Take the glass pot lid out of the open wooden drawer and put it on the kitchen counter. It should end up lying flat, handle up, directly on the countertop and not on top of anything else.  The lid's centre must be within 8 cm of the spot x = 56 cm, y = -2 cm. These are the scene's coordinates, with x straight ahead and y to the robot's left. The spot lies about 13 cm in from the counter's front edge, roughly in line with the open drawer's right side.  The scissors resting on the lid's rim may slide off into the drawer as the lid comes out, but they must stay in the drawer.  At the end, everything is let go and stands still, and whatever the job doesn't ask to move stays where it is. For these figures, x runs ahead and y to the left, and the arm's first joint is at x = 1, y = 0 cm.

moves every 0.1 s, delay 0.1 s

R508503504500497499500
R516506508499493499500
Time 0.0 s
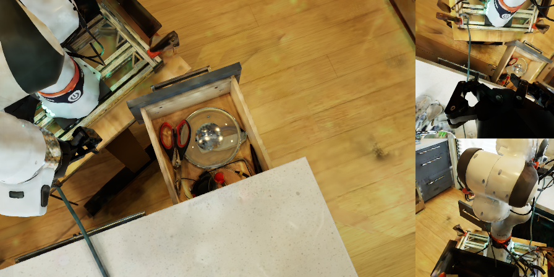C576 R439680282504600508573491568084e377599380

R532512516499486497500
R546518523498481496500
R560524530497476494500
R567527534497472493500
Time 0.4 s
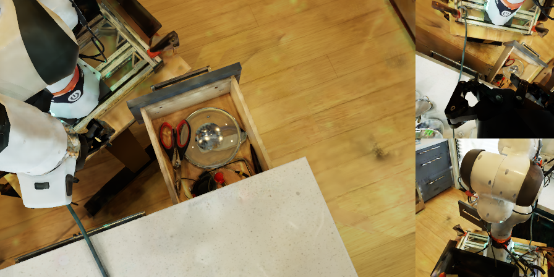C576 R447683286504600508564491577084e374599377

R570529536497470493500
R570529536498470493500
R569532535498470493500
R568535534498470493500
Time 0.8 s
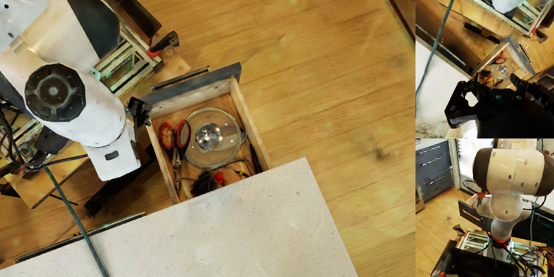C576 R468690296509599505538492592084e373596368

R565542532498469494500
R562547531499469494500
R555555527499470495500
R550561524499470495500
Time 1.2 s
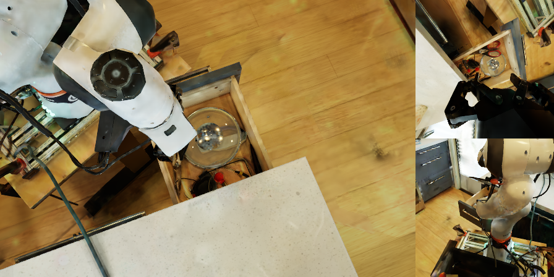C576 R487701306514599505508493599084e382589355

R538562517499476496500
R529559511499482497500
R518547504500490499500
R512536501500494499500
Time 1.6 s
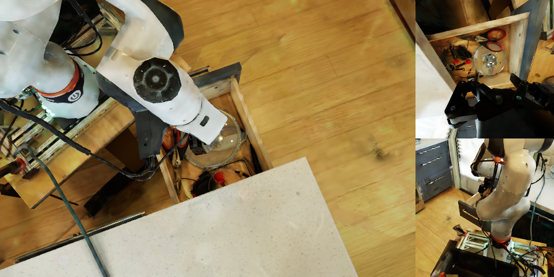C576 R498718312516598507484495599084e400584344

R509520498500497499500
R508508497
R507501497
R506498498
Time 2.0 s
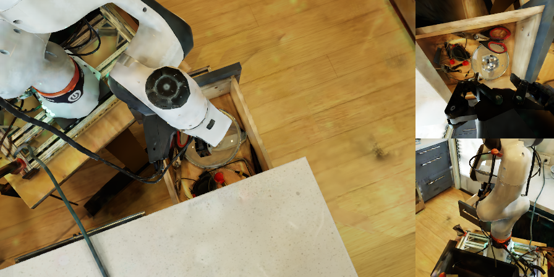C576 R499726313515599507481496598084e410584340

R504498499
R504499499
R503499499
R502499499
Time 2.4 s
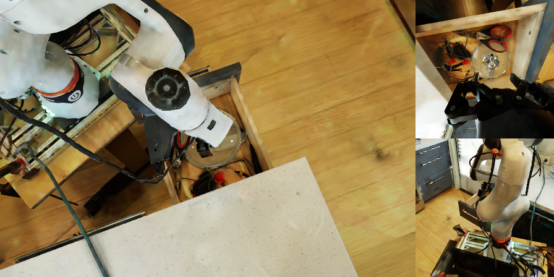C576 R500725312516598507481496598084e411584340

hold
hold
hold
hold
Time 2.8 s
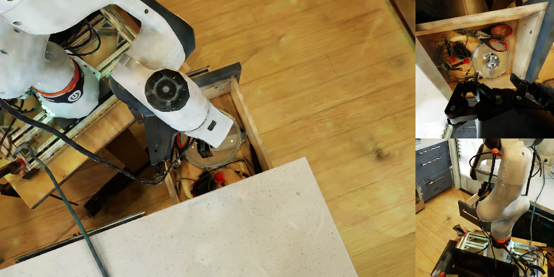C576 R500725312516598508481496598084e411584340

R500509502500499500493
R500517503500499501493
R499528504499498501488
R499536505498497502494
R499539504498498502490
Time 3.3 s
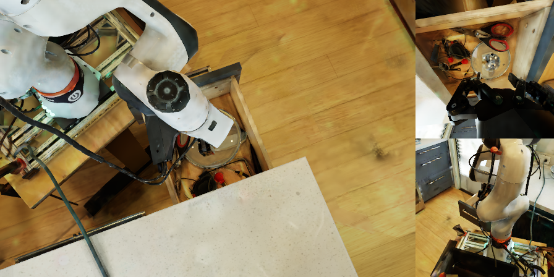C576 R501729313517598508479496598073e415584339

R500538503499498502495
R502531501499499502495
R504524499
R505514499499499501460
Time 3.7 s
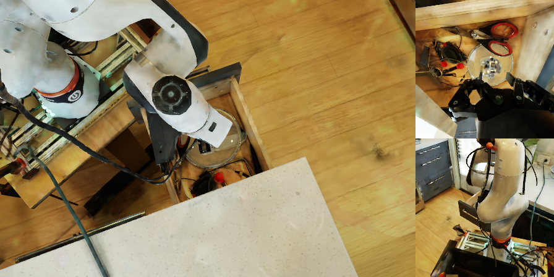C576 R500739314515599507478496598065e427586338

R504507499500499500460
R503502500500499500460
R502500501500500500460
R502499502500500500460
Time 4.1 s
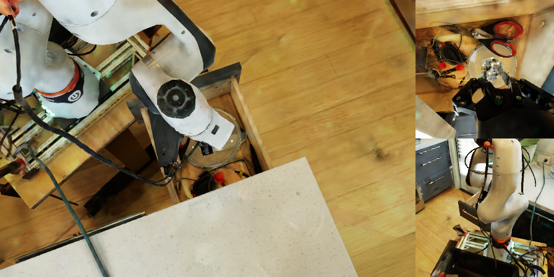C576 R501742314515599507478497597041e432588338

R501499502500500500464
R501499502500500500473
R500499502500500500482
R500499502500500500486
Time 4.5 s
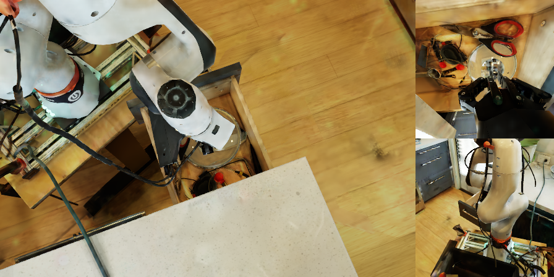C576 R501742314515599507478497597015e432588338

R500499502500500500486
R500499502500500500486
hold
hold
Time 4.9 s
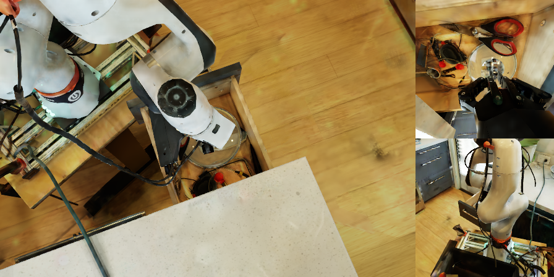C576 R501742314515599507477497597015e432588338

hold
hold
hold
hold
hold
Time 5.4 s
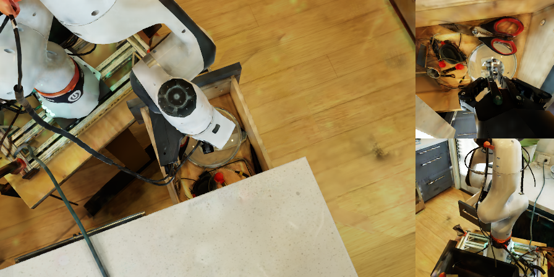C576 R501742314515599507478497597015e432588338

hold
R499490500
R499481500
R499468500
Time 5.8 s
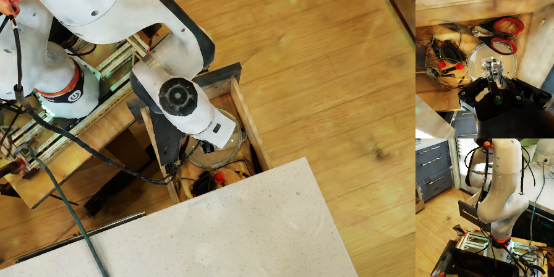C576 R502742314514599506477497597015e431587338

R497458500
R496450499502501499490
R494446499503501499490
R493437500501501501490
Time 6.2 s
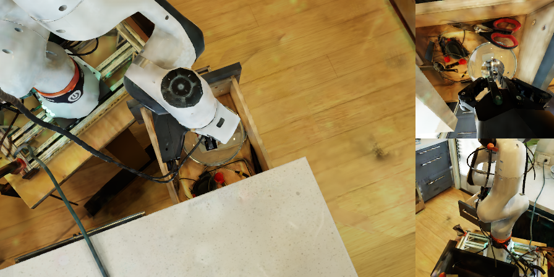C576 R503733314514599505477498597015e421585339

R493429501500501504490
R494421498498501506490
R497415495497501508490
R498425483496501508490
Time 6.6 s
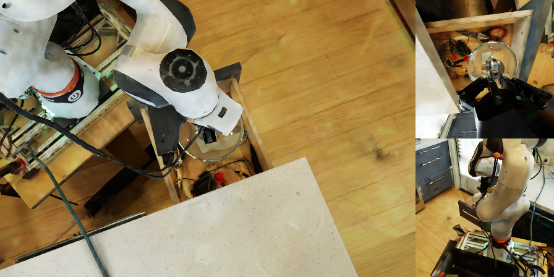C576 R501715314509600504477498597015e404584343

R498437474497501508490
R498460471498501506490
R499477472499500506490
R501490481500500504490
